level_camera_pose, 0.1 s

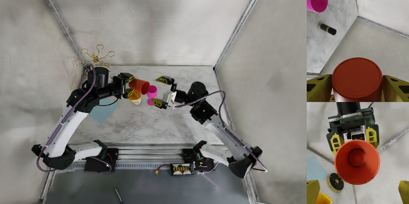R 15 534 373, -96 -3 28, 20 -77 61, 88. L -93 547 417, 67 44 59, 13 -86 49, 54. Camera 948, 1 87 50, 100 -1 0
R504633343404497528520423561088 L477637354567544559513414549054

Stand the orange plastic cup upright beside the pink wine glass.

R504634343404498528520424562088 L477635354568542560512413547013
